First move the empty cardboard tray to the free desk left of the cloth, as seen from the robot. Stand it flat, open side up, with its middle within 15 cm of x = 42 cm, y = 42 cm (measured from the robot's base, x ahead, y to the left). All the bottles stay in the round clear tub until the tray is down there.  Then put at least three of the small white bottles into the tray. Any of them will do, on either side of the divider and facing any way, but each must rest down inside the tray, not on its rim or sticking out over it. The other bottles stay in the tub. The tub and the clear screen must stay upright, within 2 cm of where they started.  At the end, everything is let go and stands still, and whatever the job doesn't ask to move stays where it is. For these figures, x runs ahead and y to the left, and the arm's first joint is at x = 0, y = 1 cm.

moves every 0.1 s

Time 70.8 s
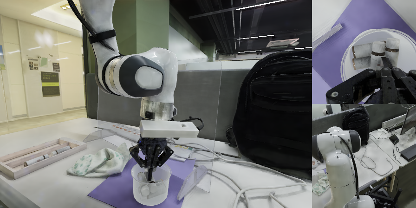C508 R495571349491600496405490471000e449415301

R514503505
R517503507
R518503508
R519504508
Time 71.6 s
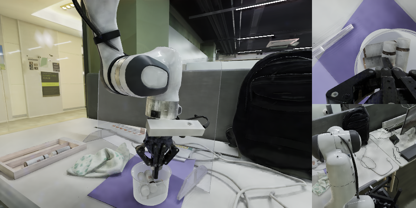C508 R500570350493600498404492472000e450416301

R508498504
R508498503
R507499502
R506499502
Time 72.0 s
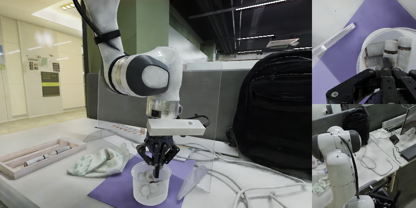C508 R500570351493600498404493472000e451416301

R506499501
R506499501
R506500501
R505500501
R504501501
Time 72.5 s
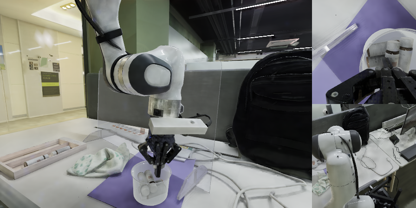C508 R502569351493600498404492472000e451416301

R502502501
R500503502
R499503502
R498503502
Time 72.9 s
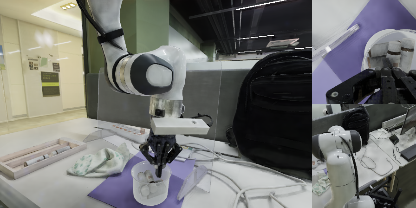C508 R502569351492600498405492471000e451416301

R499502502
hold
hold
hold
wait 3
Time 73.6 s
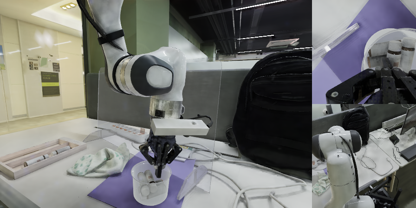C508 R502570351492600498405491471000e452416301

R495499499498500504526
R491499498497500509526
R488500498496500513523
R488502499496501516513
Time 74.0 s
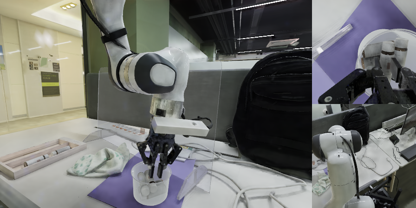C508 R499569350484599494406483471024e453417301

R491505501497501512500
R494507502499501508500
R495508503500501504500
R495507503500501503500
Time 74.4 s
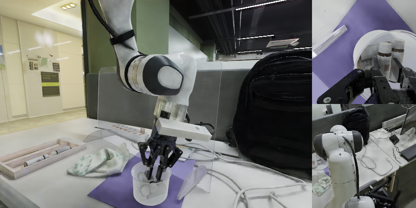C508 R498571350478597492407476471026e455419302

R495505503
R496504503
R497503503
R497502502
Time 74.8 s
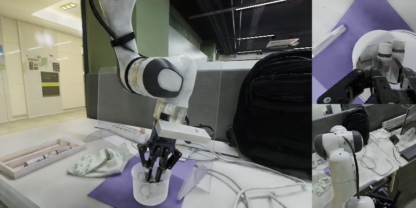C508 R498572350477597491407475471026e456419303

R497501502
R497500503
R498500503
R498500503
R498500502
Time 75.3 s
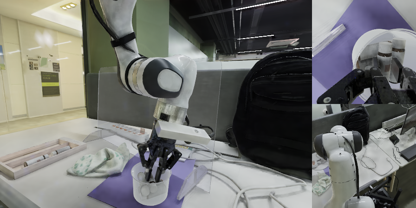C508 R498572350476597492407475472026e456419303

R498500501
hold
hold
hold
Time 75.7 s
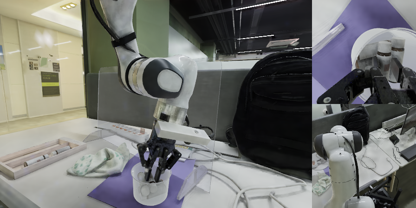C508 R497572350476597492407474472026e456420303

hold
R500500500500499500473
R500500500500499500473
R500500500500500500477
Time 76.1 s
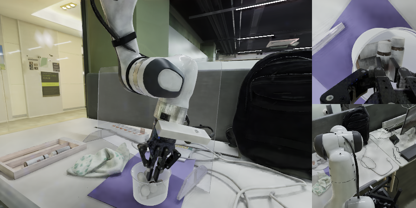C508 R497571351475597492408474472012e456420303

R499501499500500500482
R498504498500500500492
R497505497
R498505497
R498505497
R498504497
R498504497
R498504497
R498504497
R498504497
R498504497
R498504497
R498504497
R498504497
R498504497
R498504497
R498504497
R498504497
R498504497
R498504497
R498504497
R498504497
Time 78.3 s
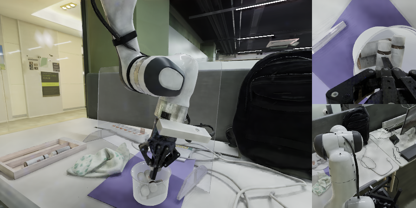C508 R498571351475597493408474472000e456419303

R498504497500500499526
R498504497500500499526
R498504497500500499523
R498503498500500500513
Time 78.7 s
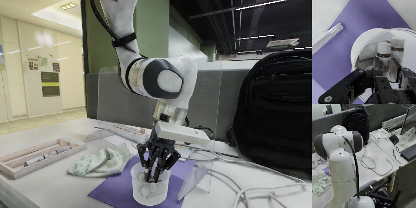C508 R497572350475596492408474472024e456420303

R502499501
R501498501
R501498501
R501498501
R501498501
R501498501
R501498501
R501498501
R500498505
R499497510
R499497510
R500497510
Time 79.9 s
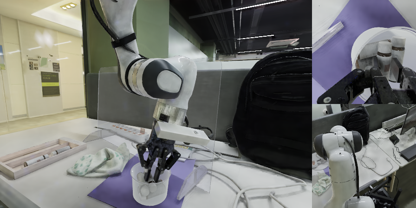C508 R497573351475597492408474471026e456420303

R502498507500501499500
R505498503500501498500
R507498500501501497500
R508498498501501496500
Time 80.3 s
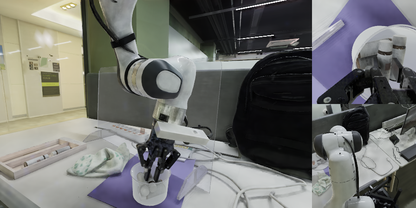C508 R497573351476597493408475471026e456420303

R509498496501501495500
R510497493501501494500
R508497493501501495500
R506496493500500496500
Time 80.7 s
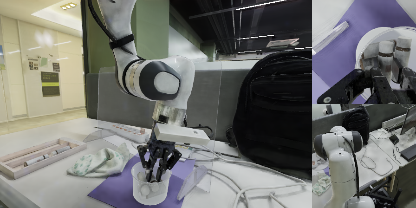C508 R498573351480598495407479471026e456420303

R505495494
R504495494
R504495494
R504495494
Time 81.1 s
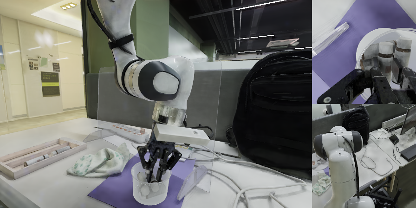C508 R498573351480598495406480471026e456419303

R504495495
R503495497
R503496499
R502496501
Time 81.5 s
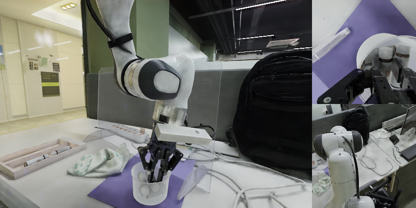C508 R499573349481598494406480471026e455419302

R500497503
R499497503
R499498502
hold
